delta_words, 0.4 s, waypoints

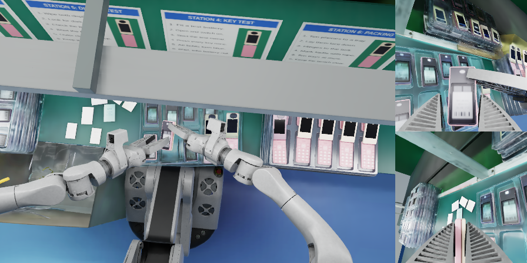R -91 1129 192, -72 51 47, 60 80 6, 16. L -142 1120 145, 58 68 45, 81 -56 -20, 61. Camera 1328, 0 99 15, 100 0 0

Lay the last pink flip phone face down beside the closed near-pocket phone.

R right 0 tipaway 0 close 16 L right 11 down 9 away 1 tipaway 0 open 2
